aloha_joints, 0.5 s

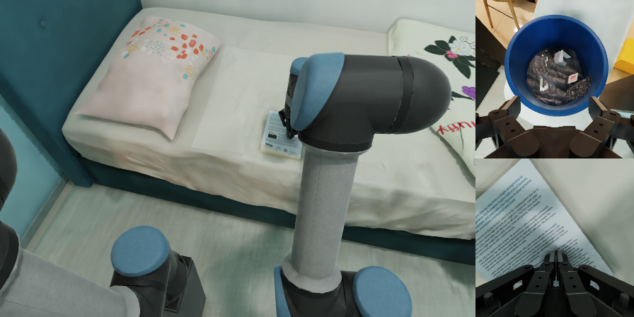R joints -173 -61 105 -134 -90 46, 572 -50 34, 0 -1 -100, -63 -77 0, 1. L joints -80 -77 72 -110 -84 -12, -266 897 442, -16 39 -91, 92 38 0, 85. Camera -194 1 864, 59 11 -80, 19 -98 0
[-1.405, -1.337, 1.262, -1.921, -1.470, -0.212, 1.00, -3.026, -1.063, 1.825, -2.339, -1.574, 0.801, 0.01]

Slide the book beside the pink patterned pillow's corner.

[-1.405, -1.337, 1.262, -1.921, -1.470, -0.212, 1.00, -2.952, -1.029, 1.776, -2.312, -1.568, 0.872, 0.00]
